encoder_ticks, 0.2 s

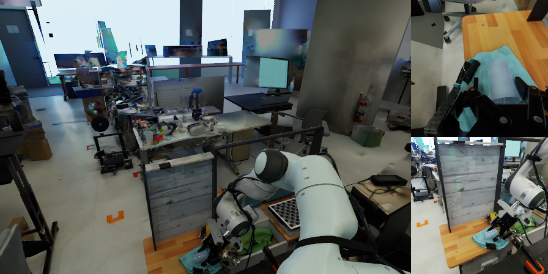R joints -25 69 21 -103 56 148 26, 527 109 32, 5 73 -68, 100 -7 -1, 63. Camera -129 317 997, 85 -30 -43, -33 -94 0
1766,2828,2290,879,2681,3733,2342,63

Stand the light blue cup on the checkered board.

1767,2825,2289,878,2681,3733,2342,64
